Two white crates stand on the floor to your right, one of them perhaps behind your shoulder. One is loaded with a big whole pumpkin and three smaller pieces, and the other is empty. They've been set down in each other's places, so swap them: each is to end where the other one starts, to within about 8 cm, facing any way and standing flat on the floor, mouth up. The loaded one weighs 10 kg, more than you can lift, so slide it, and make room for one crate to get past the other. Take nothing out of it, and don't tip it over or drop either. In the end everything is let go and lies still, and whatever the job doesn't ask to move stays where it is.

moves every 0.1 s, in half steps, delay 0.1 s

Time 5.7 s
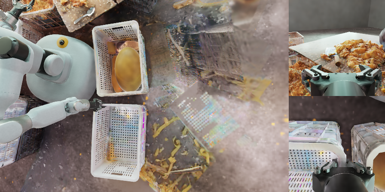C582 R389800242535594498505500600016e331648218 L268752435539528588591499459102e207728283

R504496494
R504496494
R504496494
R506496494
R506498494
R504498496
R518494493
R528490492500498498490
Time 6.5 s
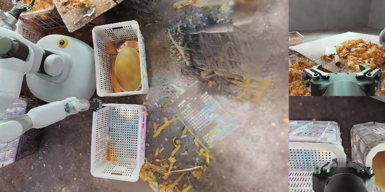C582 R389799242535594498505500600017e333647218 L268752435539528588591499459102e207728283

R544490493
R550496495
R566498500500496498490
R578498503500494498490
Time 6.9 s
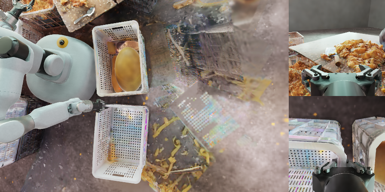C582 R398798240535593498504501600017e337647218 L268752435539528588591499459102e207728283

R595498508502492498490
R605496511504492498490e526538496
R609496511504492498490e522546497
R613496513504494498490
